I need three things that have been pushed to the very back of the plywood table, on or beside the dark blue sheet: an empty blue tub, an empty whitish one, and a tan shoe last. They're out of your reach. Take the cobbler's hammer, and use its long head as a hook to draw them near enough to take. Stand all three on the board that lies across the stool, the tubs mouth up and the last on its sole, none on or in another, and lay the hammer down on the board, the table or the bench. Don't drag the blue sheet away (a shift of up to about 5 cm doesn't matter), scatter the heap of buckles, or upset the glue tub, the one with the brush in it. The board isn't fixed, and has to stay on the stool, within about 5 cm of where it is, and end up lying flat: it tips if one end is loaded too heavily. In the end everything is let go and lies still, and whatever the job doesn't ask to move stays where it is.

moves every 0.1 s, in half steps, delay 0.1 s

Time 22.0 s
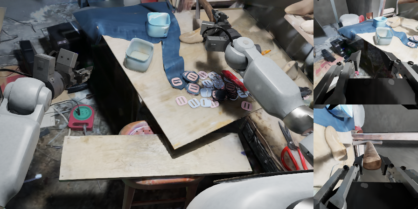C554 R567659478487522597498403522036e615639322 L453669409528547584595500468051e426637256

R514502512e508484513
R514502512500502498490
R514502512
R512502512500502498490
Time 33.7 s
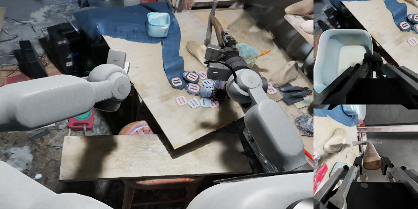C554 R571657443499523597500403523036e612659291 L485679392507579561599502486003e416588293

R453498535500490500490 L481504438498496502498
R445494540502488500490e499480551 L476508429498496500498
R464496528502492500490e512482539 L489506451e484510460
R466498529502492498490 L489512453498498500498e486514462
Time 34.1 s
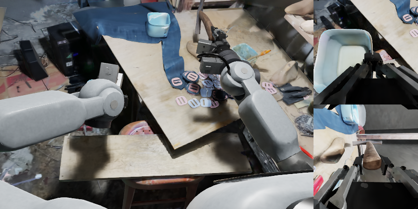C554 R562657450492523597499403523036e610656298 L480681380504580560599503489003e412588284

R453500537500490500490 L484512448500496500498
R441496541500488500490 L480516442
R444496543500488500490e496468555 L482530442500498500498
R446498544500488500490e502464558 L483544440
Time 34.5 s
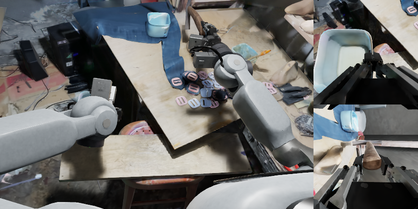C554 R552657456484523596497403523036e607653306 L476683370502580561600504492003e409589275

R450498544502488498490 L486544443496498501498
R447498542502488498490 L485546450
R442500543500488500490 L485552454
R447498542500488500490e487458552 L485554454
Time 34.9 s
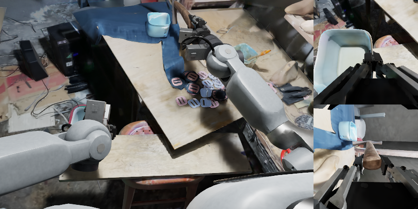C554 R541657465476523594495403522036e605646316 L472692360501580560600504493003e408590269

R450498544500490500490e490452556 L487552467498498500498
R452500545502488498490 L491552479
R451500539502488498490 L496552484e504526501
R473502524 L496534488e502520498
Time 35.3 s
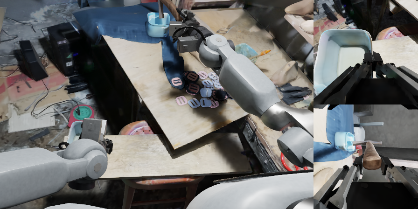C554 R529657473467522592493403521036e601639325 L470703354500580560600504494003e408593268

R495500511 L498526502
R503498504e516484514 L504524512
R500496502e518482516 L503530504
R501492504 L500528500
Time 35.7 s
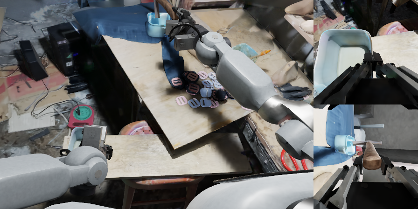C554 R527658475466523591493403522036e599635328 L470708353500580560600504494003e408596269

R499492504 L500524498
R500496502 L500520498
L502518500
Re518486512 L502518498
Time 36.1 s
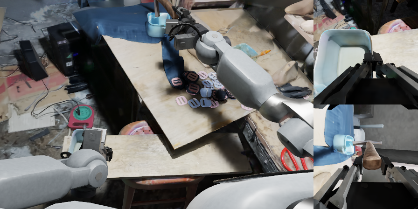C554 R527657475466523591492403521036e600634329 L470712353500580560600504494003e409598271

Re518484514 L502518498
L502518498
L502512498
L502506500
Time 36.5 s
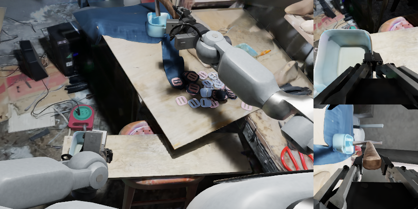C554 R527657475466522591492403521036e602633330 L469715353500580560600504494003e410599272

L502504500
L504504497
L504502497
L504502497
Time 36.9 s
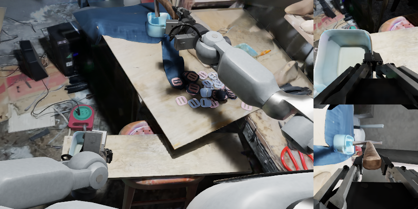C554 R527657475466523591492403521036e602632330 L469716353500580560600504494003e410599272

hold
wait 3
R496530501 L500500500500500500514
R492560501 L500500500500500500512
R496560499 L500500500500500500509
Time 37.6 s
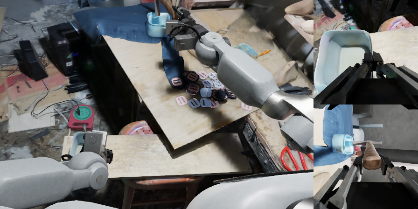C554 R527659476466521592493402520036e601632330 L470716353500580560600504494008e410599272

R501564494 L500500500500500500517
R501564494 L500500500500500500515
R498570484e492502497 L501474496500500500511
R499566478e501504496 L501446490
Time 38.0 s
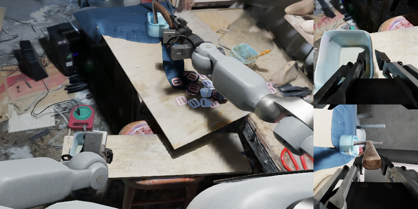C554 R526670475466521592494402520036e597634329 L470715353501580559600504494026e410599272

R495538468 L499430492
R490518457 L502426498
R480508446 L502420516
R476502443 L500418528
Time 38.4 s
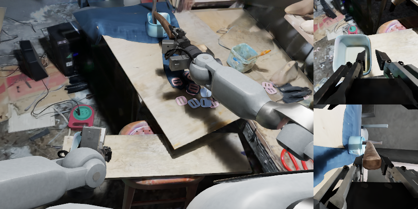C554 R526676469467522592492403521036e600636327 L470704350500581558600504493027e407593266

R480502456 L500438528
R480504456498496500490e529508490 L497446537
R482504448e535508489 L492442544
R480506444500494500490 L490432554e498496488
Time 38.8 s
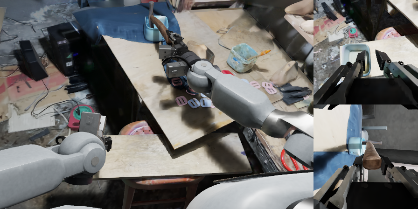C554 R523675460467522592493402521036e606640323 L470693354501582558600504493027e407590263

R475506441498494500490 L486444559508502499500e498500488
R477506441 L483452565510504497500
R480504444498496500490 L475460562510504499500
R478504443 L472462569512504498505
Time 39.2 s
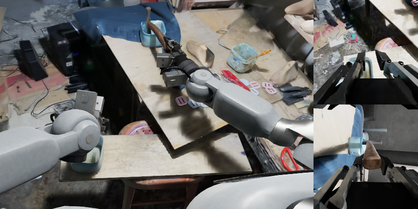C554 R519675450465523591492403521036e611642320 L468684365504579561599502490027e406589262

R482504444 L468468571512506498505
R480504444500496500490 L464468574512506498500
R480506442 L468468575512506496500
R483506442 L468468575514506496500
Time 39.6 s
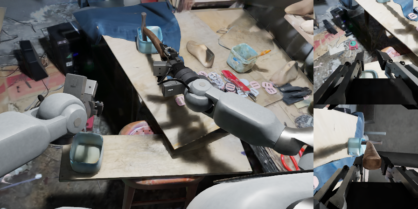C554 R516675439463522590492402521036e615645316 L464679377510575565599501484031e406588263

R483506442498496500490 L466468576514506498500
R481506440e508526460 L468468573512506498506
R485506441498496500490e506528455 L469464577512506498506
R488506443 L466464576514506498500e504516516
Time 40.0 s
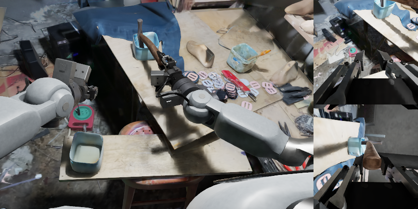C554 R514675428461522589491402520036e618648310 L460675391516570570598500478034e407589266

R490502445498496500490 L466466576514506496500e504518516
R492504443 L466472572512504496500
R489506441e503526451 L466470574512504496500
R488488457500496500490e495526454 L476474546508502499500
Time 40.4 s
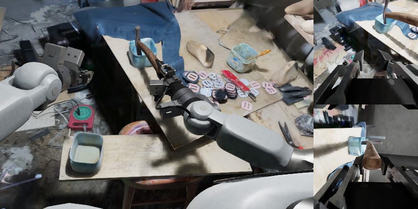C554 R512675418460522589491403520036e620651305 L455670404522564574596499472037e408591270

R490472475 L483482521
R498446500 L495488509
R497442510 L495488507
R498446514e483508494 L497488507
